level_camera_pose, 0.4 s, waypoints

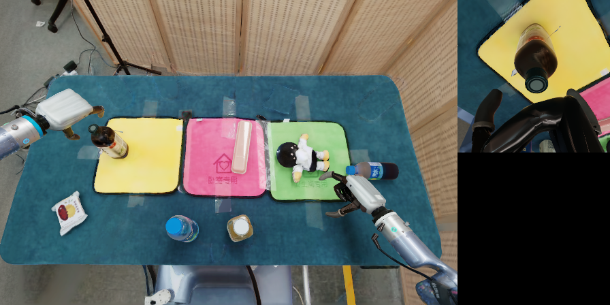R 282 731 127, -91 41 -7, -8 0 100, 91, tips -36 80 127, -42 157 133, -48 85 91, -60 85 75, -70 83 58. L -397 638 311, 20 97 -16, 64 0 77, 73, tips 35 80 128, 52 142 136, 49 82 87, 57 80 67, 73 82 57. Camera 856, 0 94 34, 100 0 0
R570683282409541493492500600091t500500500i500500500m500500500r500500500l500500500 L401660328520597484564500577073t500500500i500500500m500500500r500500500l500500500

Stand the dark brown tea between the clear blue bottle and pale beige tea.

R571682283410542493492500600098 L401660328520597484564500577071
